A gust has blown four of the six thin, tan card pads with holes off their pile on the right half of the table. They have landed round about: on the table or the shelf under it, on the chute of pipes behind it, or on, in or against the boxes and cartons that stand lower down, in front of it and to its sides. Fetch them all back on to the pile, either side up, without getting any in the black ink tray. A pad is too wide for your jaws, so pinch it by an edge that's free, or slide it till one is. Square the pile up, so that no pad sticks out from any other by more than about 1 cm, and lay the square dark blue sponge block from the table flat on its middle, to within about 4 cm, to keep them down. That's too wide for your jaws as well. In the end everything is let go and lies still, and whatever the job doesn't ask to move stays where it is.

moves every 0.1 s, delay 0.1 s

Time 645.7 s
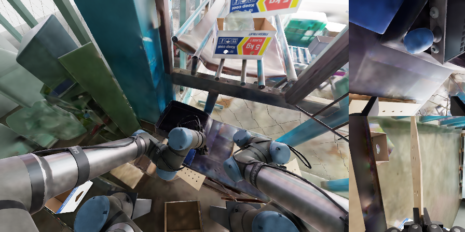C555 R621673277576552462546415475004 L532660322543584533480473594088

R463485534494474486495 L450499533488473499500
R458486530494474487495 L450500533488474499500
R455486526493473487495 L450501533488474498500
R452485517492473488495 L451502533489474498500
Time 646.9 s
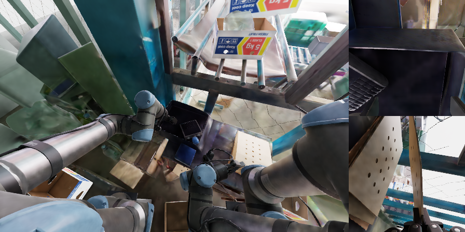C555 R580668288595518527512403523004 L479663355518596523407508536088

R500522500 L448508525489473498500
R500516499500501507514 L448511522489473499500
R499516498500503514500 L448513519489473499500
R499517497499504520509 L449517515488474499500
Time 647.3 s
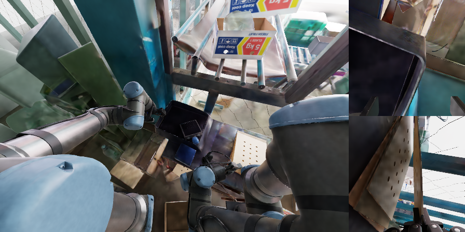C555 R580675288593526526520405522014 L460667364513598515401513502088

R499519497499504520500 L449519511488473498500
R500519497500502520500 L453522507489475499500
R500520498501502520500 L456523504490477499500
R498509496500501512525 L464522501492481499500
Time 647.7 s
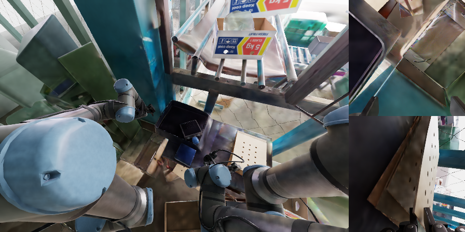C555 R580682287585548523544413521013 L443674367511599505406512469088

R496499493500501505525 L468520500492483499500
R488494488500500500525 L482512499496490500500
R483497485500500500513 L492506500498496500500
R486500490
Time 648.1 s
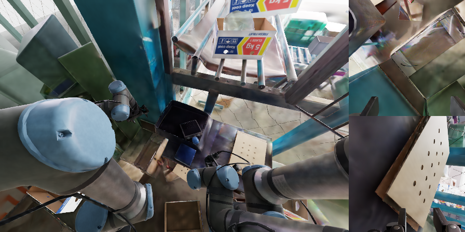C555 R577682283582552522549415520039 L435679366511599500411510455088

R494500495
hold
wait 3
R483495502500498501500
R467491503499497502500
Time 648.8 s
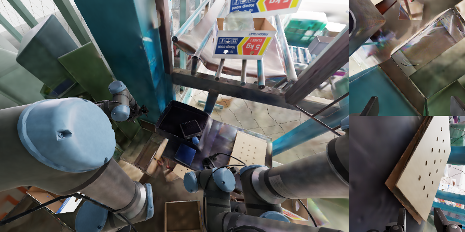C555 R575682282582552522548415521039 L436679366512599500411511455088

R448484502498492505500
R442482499497488507500
R438489484498482509500
R440499470499479510500
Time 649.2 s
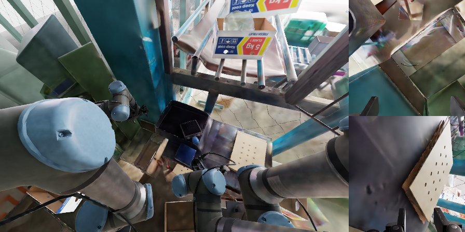C555 R555676282574559531551420530039 L436679367512599500411511455088

R451521459501478508500
R460536458502479505500
R470552465505482500500
R472555472506485497500
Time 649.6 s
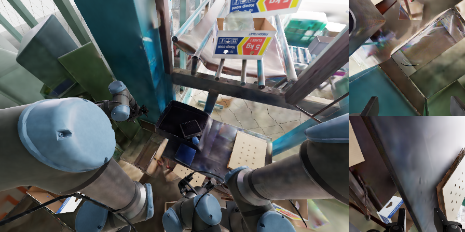C555 R538687267559563550548423541039 L436679367512599500411511455088

R478559484506488495500
R480560491506490495500
R484563498506491495500
R486565502506491495500
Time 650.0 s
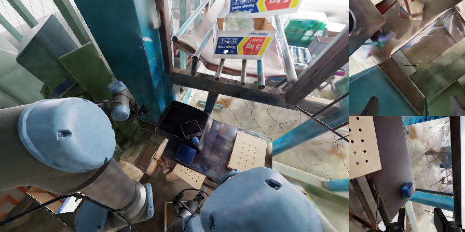C555 R530709263555556563538417541039 L436679367512599500411511455088

R489568505505490495500
R491570506505490495500
R493566506504491496500
R495561507504492497500
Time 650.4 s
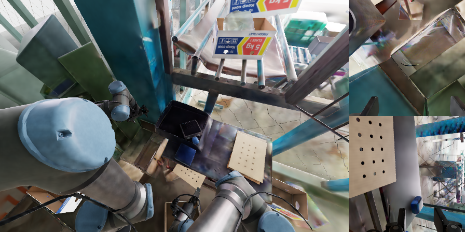C555 R527734264550548572528412540039 L436679367512599500411511455088

R497551506503494498500
R499546506502496498500
R500526503
R500512502
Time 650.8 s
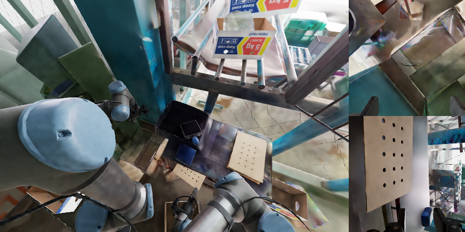C555 R526750266547545576524411539039 L436679367512599500411511455088

hold
hold
R499513500503500498500
R498528499507500497500
R499545499510500495500
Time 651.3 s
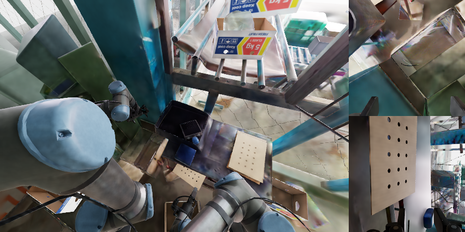C555 R526754266548542577522409536039 L436679367512599500411511455088

R500550500511500494500
R504548507510501494500
R507542513509501495500
R512524521505501497500
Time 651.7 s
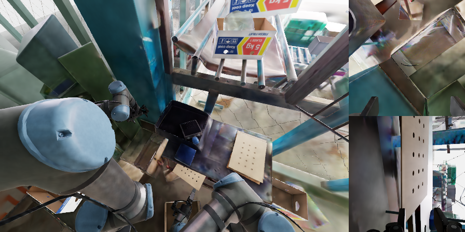C555 R526771268551529581516404524039 L436679367512599500411511455088

R514512523
R514501521
R512500517
R505494508500499500467
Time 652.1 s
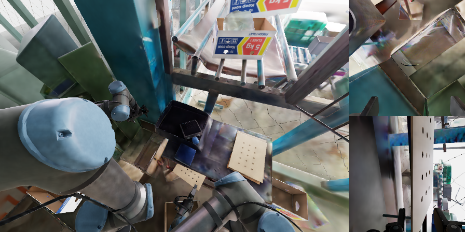C555 R531774274551527581515404523039 L436679367512599500411511455088

R501489501501499500468
R500473499501500501461
R502460502501501501476
R502458503500501501491
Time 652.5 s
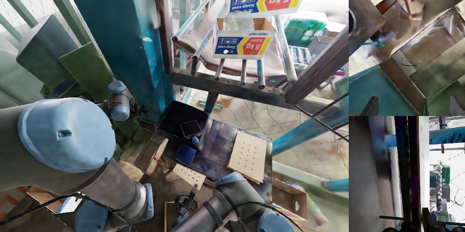C555 R532766275551526582515404522005 L436679367512599500411511455088

R499469500500500501495
R498470498500500500495
R498466497500500500495
R499475497
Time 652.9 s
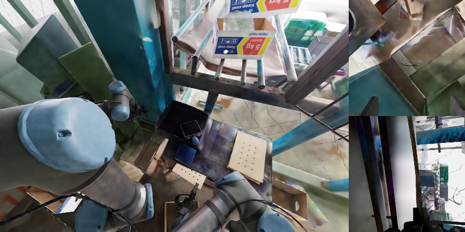C555 R531754275551527582516404522004 L436679367512599500411511455088

R500489498
hold
hold
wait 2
R498484494499500501495
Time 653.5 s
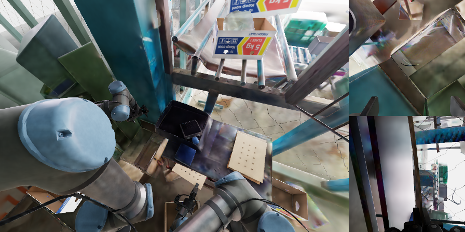C555 R531752275551527582516404522004 L436679367512599500411511455088

R496468488498500503495
R493451475496501506495
R491448467494502508495
R490444458492502510495
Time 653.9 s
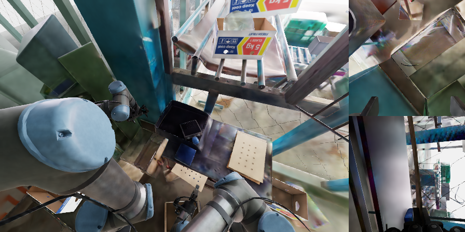C555 R529737268550533580522406525004 L436679367512599500411511455088

R491443456491501510495
R491443453491501511495
R490444452490502511495
R490445451490502512495
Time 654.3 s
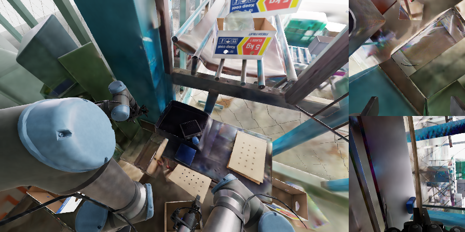C555 R526717251546548575534413535004 L436679367512599500411511455088

R490444451490502512495
R491443454492503512495
R490441456493504511495
R490438460495506511495
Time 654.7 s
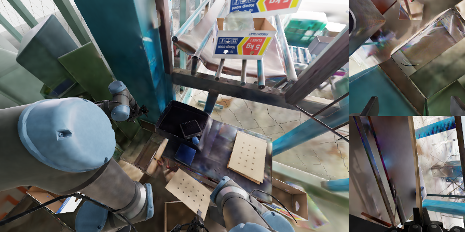C555 R522696235541562567548423542004 L436679367512599500411511455088

R490435464496507510495
R492431474497509510495
R493429482497511509495
R497429501497514508495
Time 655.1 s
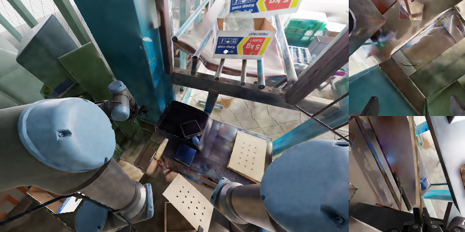C555 R519672225539569561561431539004 L436679367512599500411511455088

R499431515497518507495
R505443538497521505495
R509453550496523504495
R518472563495525501495
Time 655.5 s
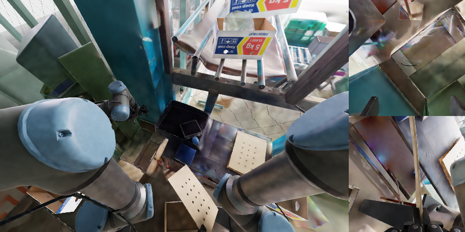C555 R521651235548574547573437525004 L436679367512599500411511455088

R523482565494525501495
R531497565494525498495
R535502564494524497495
R542509560495523494495
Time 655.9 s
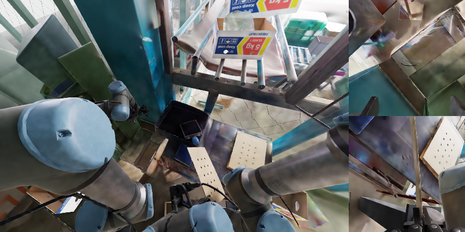C555 R531647258560576525578437506004 L436679367512599500411511455088

R545512557495523493495
R551514552495523490495
R554514549494523487495
R559512543493522484495
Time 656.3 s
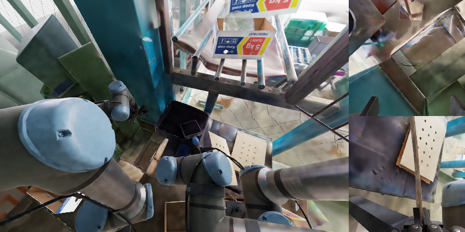C555 R549652277572569501569429488004 L436679367512599500411511455088

R561511540492522483495
R563510533492521483495
R564510529492520483495
R553518519493515486495
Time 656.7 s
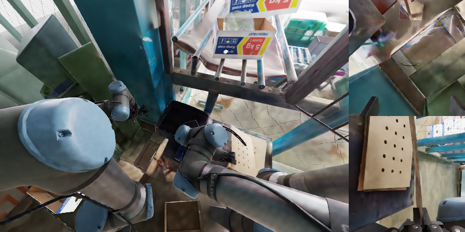C555 R571656289582552474548414481004 L436679367512599500411511455088

R541527514494511489495
R520535506497505494495
R509536503499503497495
R500529500
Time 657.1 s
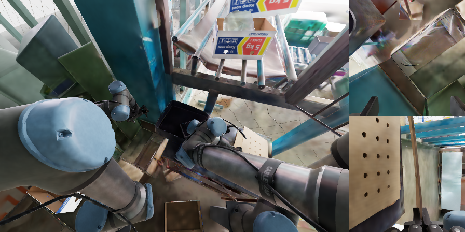C555 R582666293583542463537409481004 L436679367512599500411511455088

R500523500
R499517501502499506514
R497517502505499512505
R496518502506499517515 L514490495
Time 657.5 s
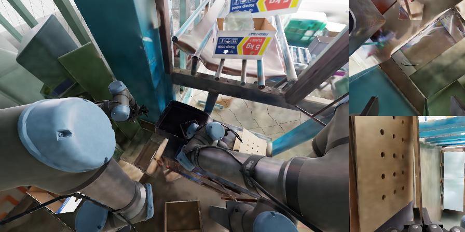C555 R581674293580548465543412479014 L436679367512599500411511455088

R496519502506500517505 L527481490500499501500
R497521501506500517518 L546472484
R498521501507500516511 L554472482499499502500
R496513502504500510518 L564474483
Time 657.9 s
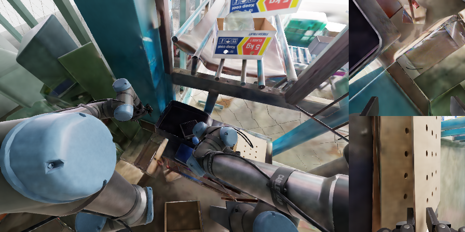C555 R580681294568566470560425472028 L449672362511599500411510454088

R492504504502500504510 L568477485499498502500
R486499507500500501511 L571483488
R483500508 L572487489499498502500
R486484508 L573491491499499502500
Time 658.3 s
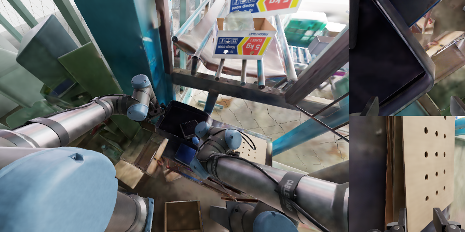C555 R576682295566570471563428471039 L473665357509600499412507453088

R491467506500499501500 L573493491499499503500
R507466501498492508500 L573494491499499502500
R520478497497486515500 L573495491499498502500
R532493492496481519540 L574495491499498502500
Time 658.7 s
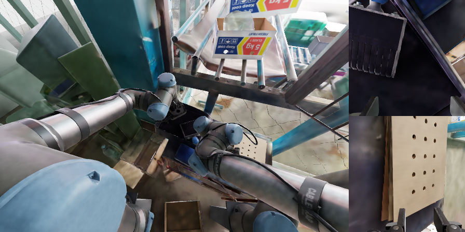C555 R577673296562574474571433478039 L500662354506600498413504451088

R534498491496481520540 L574496490500498503500
R534504489496481519540 L573497489
R533505489497482519536 L573498489500498502500
R530507487498482518524 L573501489500498502500
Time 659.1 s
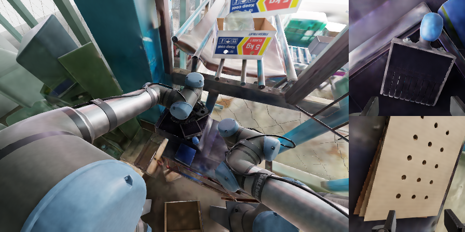C555 R589673292547587483588452499075 L526661350503600498414502449088

R529507486498483517512 L574503490500497502500
R526507485498483516500 L573509489
R525507485499484515500 L572512489500498501500
R523506484500484514500 L570519488501498502500
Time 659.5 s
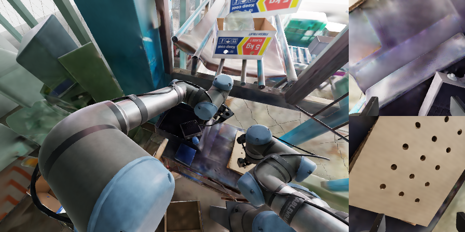C555 R599676287531594490594471520087 L552664346501600498415500447088

R522506483500485514500 L569524488501497502500
R519505483500485513500 L567530490501498501500
R518506482501485512500 L566532492501498501500
R516506481502485511500 L561531497501498500500
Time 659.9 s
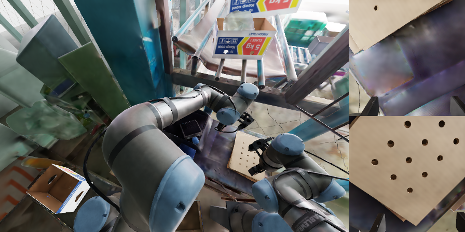C555 R606678280517598495592487537087 L576673342500600500417500444088

R516507480502485511500 L557529501
R514508481501486510500 L544528504500498500500
R512509482501488509500 L537529504
R509515485501490507500 L519519502
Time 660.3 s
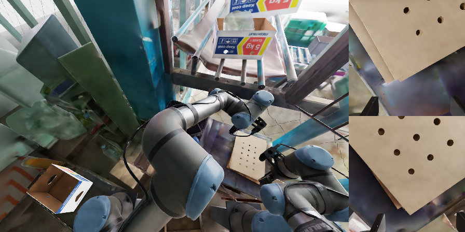C555 R611680274505600499585497553087 L594683343499600500418500442088

R507519488501492505500 L509509501
R504514493501496502500
R502506497
hold
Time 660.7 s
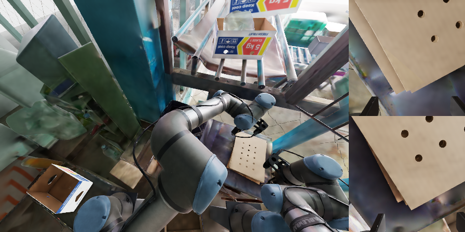C555 R613685270500600500581500558087 L596686343499600500418500442088

hold
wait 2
R499509500 L501508500
R498518501 L502517500
R498525501 L502525500
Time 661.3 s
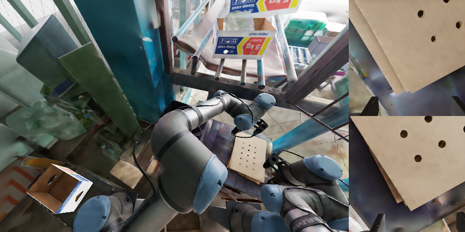C555 R613688271500600500582499558087 L596687344500600500418500442088

R499525501 L500528500
R499520500 L499522500
R499515499 L499517500
R499507503 L499509496
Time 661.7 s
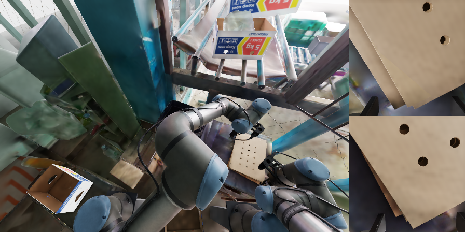C555 R612695271500600500582500558087 L596695343500600500418500442088

R499503506 L499506491
R499500509 L499502487
R499500509 L500499488
R499500509 L500499488
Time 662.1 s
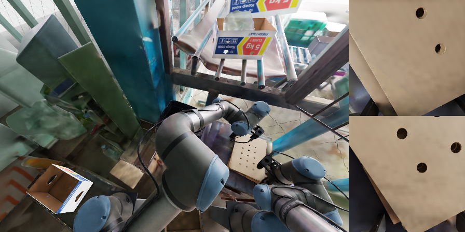C555 R612696273500600500582500558087 L596697340499600500418499442088

R499500509 L500499488
R500498507500499500500 L500498492500499499500
R500498503500498500500 L500497498500498499500
R500497500500497500493 L500497501500497499493
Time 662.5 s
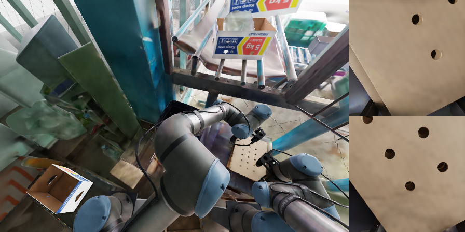C555 R612696275500600500581500559087 L596696337500600500419500441088

R500497500500497500493 L499497502500497500493
R501497499500497500489 L500496503500497500489
R501497500500497500495 L499497503500497500500
R501497500500497500491 L500497503500497500492
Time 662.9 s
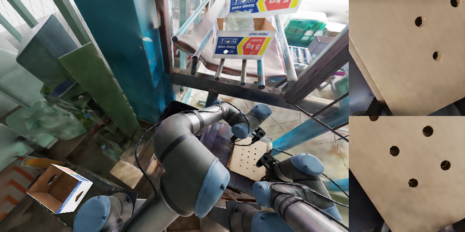C555 R612695274500600500579500562076 L596696337500600500421500438076

R500497500500497500495 L499498502500497500500
R501498500500496500491 L500497502500496500492
R501498500501496500500 L500497502500496499495
R501498499500496500492 L500497502500496499492
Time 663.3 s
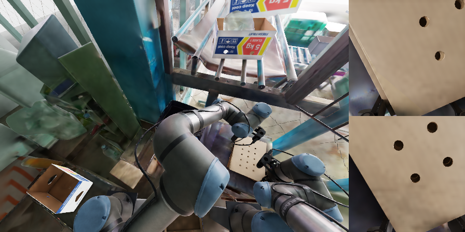C555 R612695274500600499576500565067 L596695338500600500424500435068

R501498500501496500500 L499497502500496500495
R501498499500495500491 L499498502500495500491
R501498500501495500495 L499498502500495500495
R500498499500495500491 L500499502500495500492
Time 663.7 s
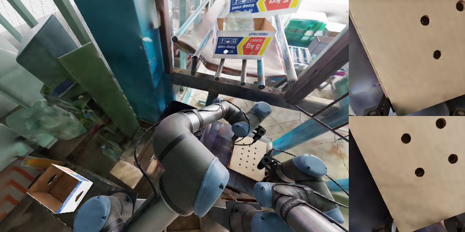C555 R612694273500600500572500569058 L595694338500600500428500431059

R501498500500495500500 L499499502500494500500
R501499499500496500494 L500498502500496500494
L500500502
R500498498 L500498504
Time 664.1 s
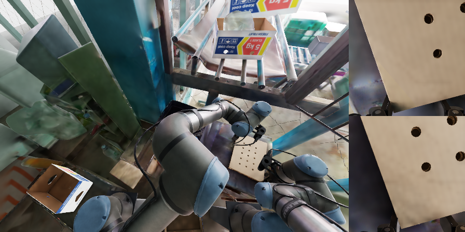C555 R613694273500600500569500572052 L595694339500600500431500428053

R501497496 L499498505
R502491492 L498492508
R503487491 L497487509
R503475493 L497474509
